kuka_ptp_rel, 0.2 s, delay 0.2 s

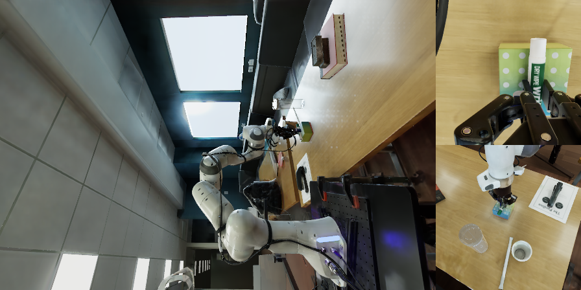R joints 41 53 2 -90 -3 143 18, 504 468 69, 0 -1 -100, -43 90 0, 18. Camera 207 -832 514, 16 99 4, 0 4 -100

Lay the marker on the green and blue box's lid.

PTP_REL {A1 -0.04, A2 -0.19, A3 0.05, A4 -0.35, A5 -0.04, A6 0.16, A7 0.03}
GRIP(58.9)
